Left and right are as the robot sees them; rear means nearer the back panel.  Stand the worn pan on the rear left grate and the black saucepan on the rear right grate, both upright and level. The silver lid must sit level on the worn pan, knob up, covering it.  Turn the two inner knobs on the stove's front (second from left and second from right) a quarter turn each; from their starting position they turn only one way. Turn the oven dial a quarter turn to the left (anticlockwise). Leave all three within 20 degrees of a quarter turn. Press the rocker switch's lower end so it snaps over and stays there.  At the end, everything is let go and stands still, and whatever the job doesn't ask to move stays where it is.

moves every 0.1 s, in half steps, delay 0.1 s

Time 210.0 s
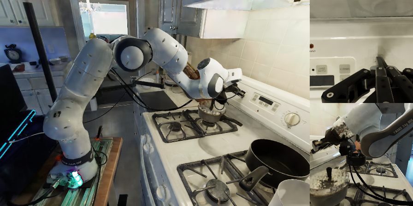C528 R629591439579557523472499596000e480525387

R512508502
R512508502
R514506503
R500500500500500500500
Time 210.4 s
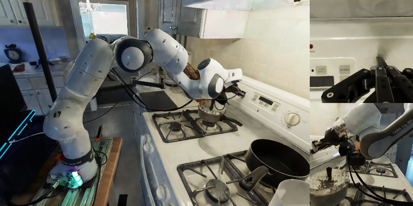C528 R629592439579557523472500596000e480525386

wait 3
R480486494
R462474487499500502500
R451462464
R441454440496502503500
R452460414496502500514
R464470400494500499508
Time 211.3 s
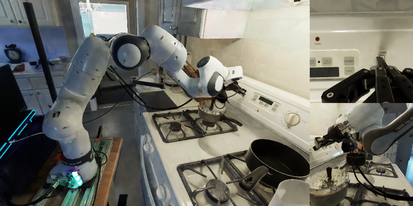C528 R627585434580555523473500596003e478522383

R473482400494500499505
R481490402496498500504
R483492406496498500506
R487490412496498500500
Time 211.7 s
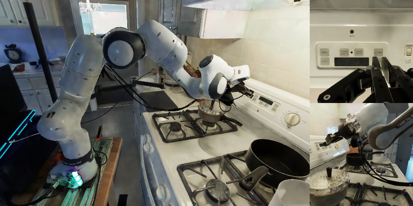C528 R628583418581554522473502596016e476519375

R489488413495498497504
R489486416495498497506
R489488420495496497500
R492490419495496497506
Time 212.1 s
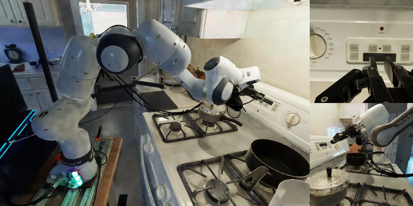C528 R630579404583552521473505596020e475519365

R495494419495496497506
R498500425494496499500
R494506450
R495508461496496500506
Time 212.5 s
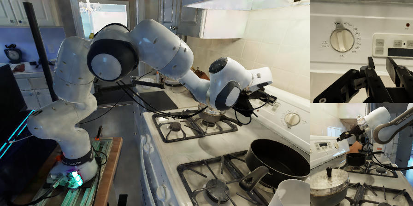C528 R631576390584550520473507596026e474519356

R494508472495496502505
R497506476495496502500
R497506476495496502500
R498506479495498502500
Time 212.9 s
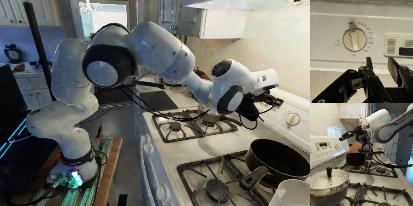C528 R631576384585549521472507596031e474520352

R498508483495498502500
R497508487495498502500
R498506490495496502500
R499506488495496502500
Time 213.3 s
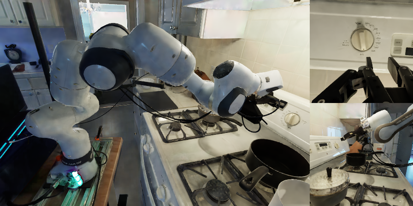C528 R632575381585548521472508596031e474521349

R501506489495496502500
R501508494495498504500
R500510500495498504500
R497510505495498504500
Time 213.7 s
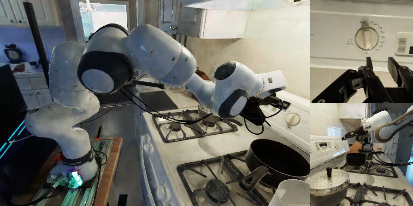C528 R632575379585547521472508596031e474521347

R496510507495498504500
R496510507494498504500
R496510507494498504500
R497510505495498504500
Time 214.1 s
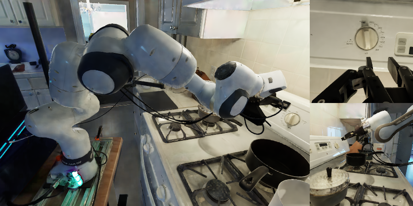C528 R632575379585548521471509595031e474522347

R498506504
R499502502
hold
hold
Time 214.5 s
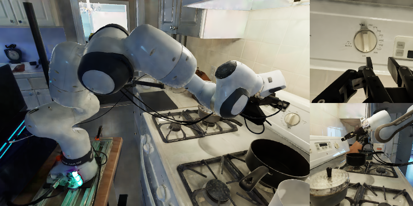C528 R632576380584550521470510595031e474522347

hold
hold
hold
hold
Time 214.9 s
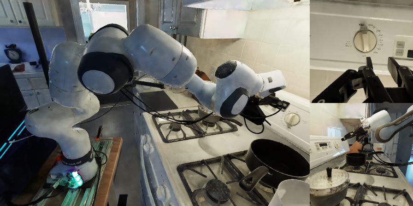C528 R632576380584550521471510595031e474522347

R511518492498498490500
R523536485498496479500
R535550480495494470500
R542556484496494469500
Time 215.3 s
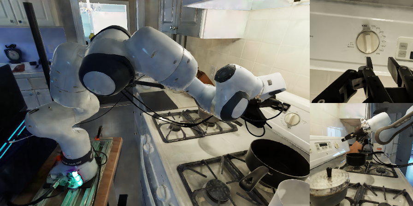C528 R633579377587545521471512595031e476524347

R539544491494494472500
R540526500493494478500
R540510505493496483500
R540498505494496486500
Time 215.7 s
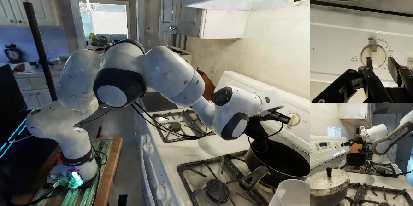C528 R638587376590538523470514594031e483532347

R536494505495498488500
R531498505494498490500
R529500506493498492500
R522502505494498495500
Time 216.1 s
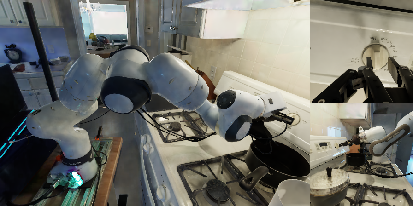C528 R641587377591535523470515594031e486535347

R521502502494498495500
R521504502494500495500
R519504503493498496500
R516504504493498496500
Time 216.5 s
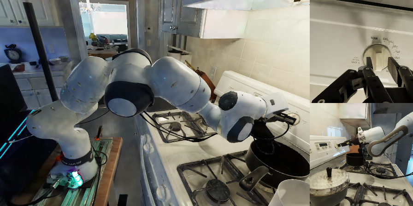C528 R644588377591535523470515594031e487538347

R512502502493498496500
R508500502493498496500
R507500504493498496500
R504500505493498496500
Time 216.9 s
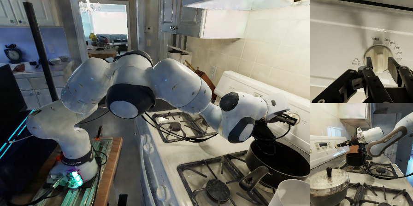C528 R645588377591534523470516594031e488539348

R504500505
hold
R504500497
R503500495
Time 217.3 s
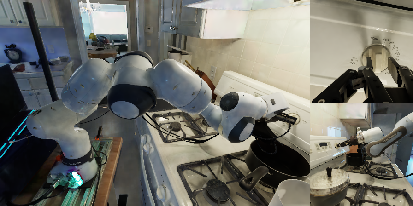C528 R645588378591534523469519593031e488539348

R500498496
hold
R498498499502502501468
R499498502502502501468
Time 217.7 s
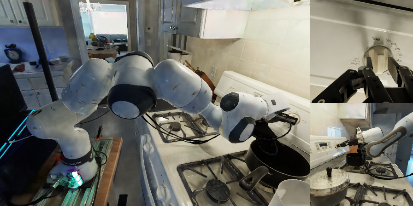C528 R645588377591534523470519593027e488539348

R497498501500500500473
R497496501500500500483
R496496498500500500488
R496496498500500500487
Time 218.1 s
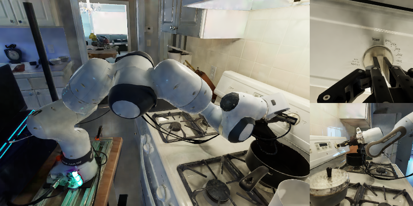C528 R645588378591534523470519593013e489539349

R496496498500500500487
R496496498
R496496498
R496496498
R496496498
R496496498477492493490
R496496498455482488490
R496496500421470479490
R496496500394460475490
R497496501378456471490
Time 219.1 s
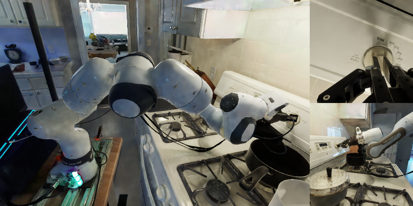C528 R646588377592533523463550578013e489540350

R497496501372452470490
R496496503370452469490
R496498503368452468490
R496498503384458472490
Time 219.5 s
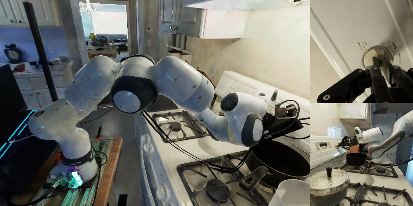C528 R646588377592533523463591520013e490540354

R494500504399462477490
R494500504435474487490
R494500504463486492490
R494502504483492498490
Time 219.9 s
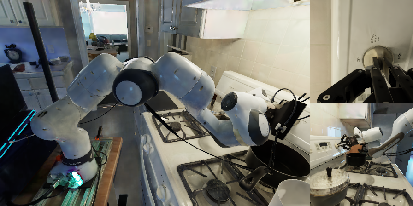C528 R646588377592533522472593477013e491540358

R494502504491496500490e497496496
R494502504
R494502504
R494502504
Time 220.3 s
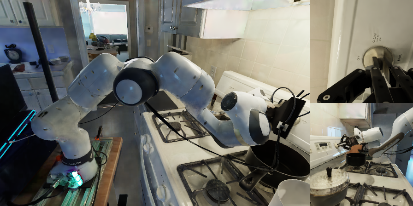C528 R646588377592533522473592473013e491540358

R494502504
R494502504
R494502504
R494502504
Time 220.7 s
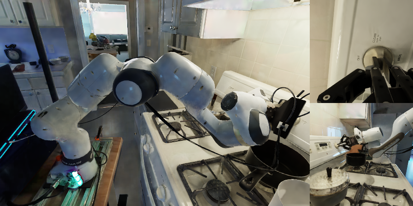C528 R646588377592533522473592473013e491540358

R494502504
R494502504
R494502504
R494502504502498501519
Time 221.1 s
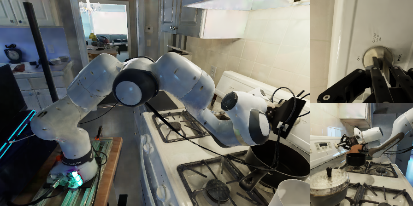C528 R646588377592533522473592473013e491540357

R494502504502498501519
R494502504502498501519
R496502500502500501517
R498504490502502501507
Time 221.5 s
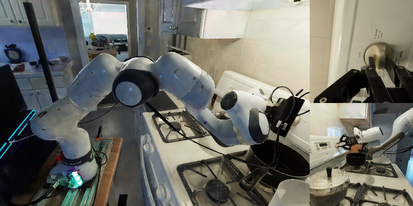C528 R645587380591534524473592473032e491539357

R499504484
R501504485
R502502488
R501500494
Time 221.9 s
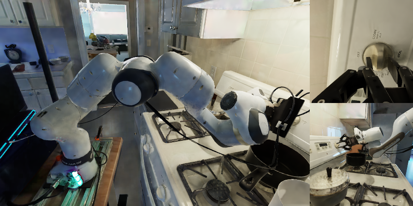C528 R645588378591534523473592473032e491539357

hold
hold
hold
R483492498
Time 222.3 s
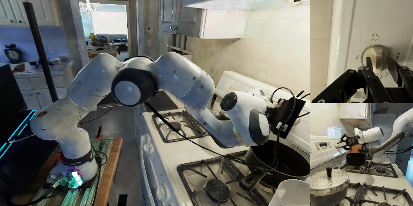C528 R645588377591534523473592473032e490538357

R463484492
R448476487500500500510
R442472486497502501510
R446474488496502503507
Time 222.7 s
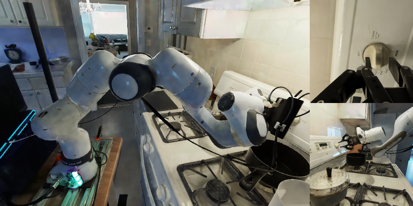C528 R640585376591532524474593475042e488534358

R440466489496502503540e449432498
R434458493495500502540e440428494
R446468495496500500540
R462482499495498502532
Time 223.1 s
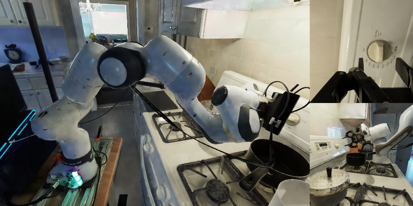C528 R633579374592533523473593475065e482527359

R479496502495498502523
R491504504496498500513
R495508504494498499500
R500506504494498499500
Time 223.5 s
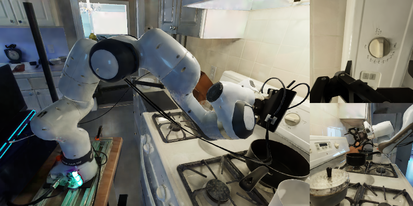C528 R630578374591534523472593475087e479523358

hold
R504498500
R505496496
R505498496
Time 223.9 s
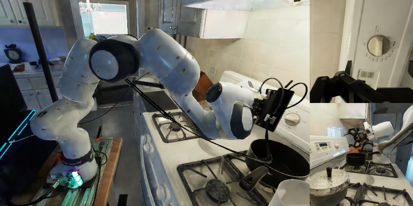C528 R629578375591534524473592473087e479523358

R504500497
hold
hold
hold
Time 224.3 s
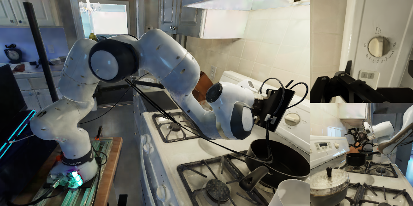C528 R630578374591533523473592473087e479523358

hold
hold
hold
hold
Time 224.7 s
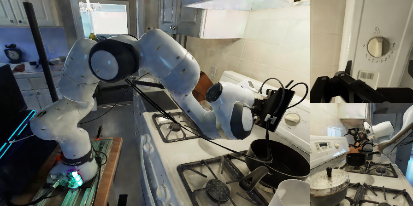C528 R630579374591534523473592473087e479523358

hold
hold
hold
hold
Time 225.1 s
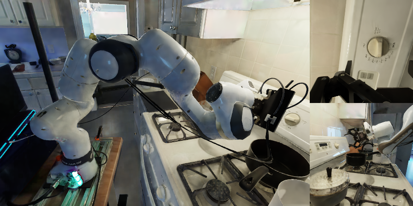C528 R630579374591534523473592473087e479523358

hold
hold
hold
hold
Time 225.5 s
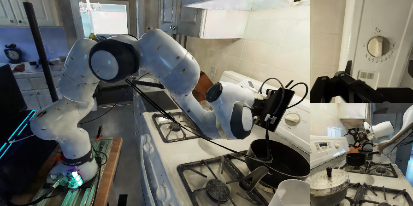C528 R630579374591534523473592473087e479523358

hold
hold
hold
hold
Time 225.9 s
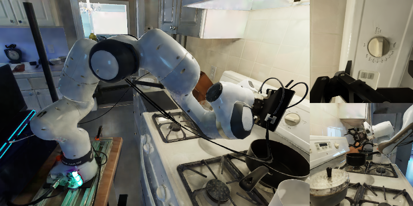C528 R630578374591534523473592473087e479523358

done
